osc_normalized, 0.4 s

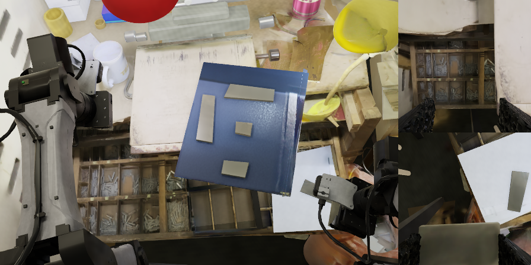R 162 -198 18, 11 29 -95, 95 -31 1, 60. L 281 311 214, 44 6 -90, 8 -100 -3, 50. Camera -111 24 816, 51 11 -86, 7 -99 -8

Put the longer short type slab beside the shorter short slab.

[-0.037, 0.060, 0.280, 0.010, 0.026, -0.233, 0.59, -0.088, 0.197, 0.046, -0.007, -0.023, 0.000, -0.07]
